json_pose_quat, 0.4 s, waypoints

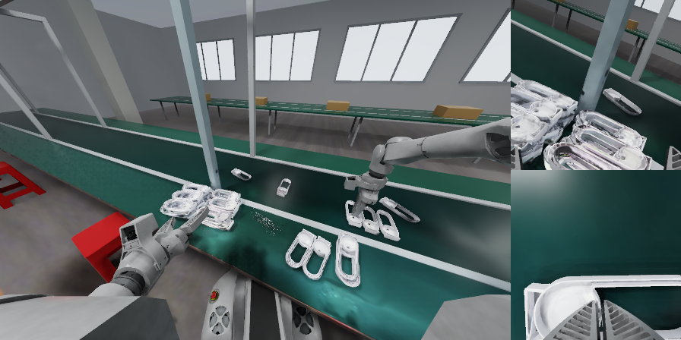R 374 -479 25, 0 0 -100, 92 -40 0, 4. L 215 256 207, 94 -2 -35, 10 -95 30, 119. Base. Camera -117 26 611, 84 0 -55, 0 -100 0
{"right": {"position": [0.374, -0.479, 0.025], "rotation": [0.000, 0.836, 0.548, -0.002], "gripper": 0.004}, "left": {"position": [0.215, 0.256, 0.207], "rotation": [0.098, 0.812, 0.128, 0.561], "gripper": 0.119}, "base": [0.000, 0.000, 0.000]}

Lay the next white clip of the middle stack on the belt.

{"right": {"position": [0.374, -0.479, 0.019], "rotation": [0.000, 0.835, 0.550, 0.000], "gripper": 0.024}, "base": [-0.001, 0.000, -0.001]}
